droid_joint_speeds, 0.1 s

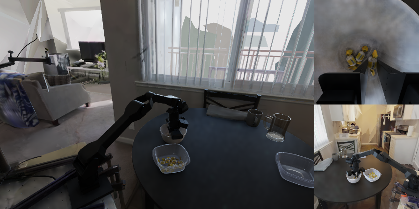R joints 12 153 129 -63 0 38, 505 105 36, 5 2 -100, -44 -90 -4, 13. Camera -36 -511 617, 52 75 -41, 83 -56 0

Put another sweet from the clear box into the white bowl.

[0.00, -0.01, 0.00, -0.03, 0.02, -0.02, 0.69]
